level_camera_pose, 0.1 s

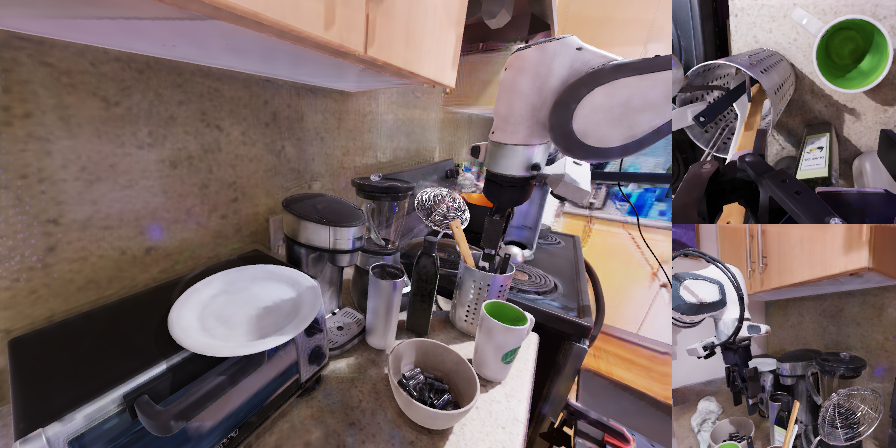R 318 224 489, 12 98 17, -61 21 -76, 78. Camera 486, 1 34 94, 100 -2 0
R580556372512598517439521424078

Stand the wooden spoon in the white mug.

R582555377493599514448509415067
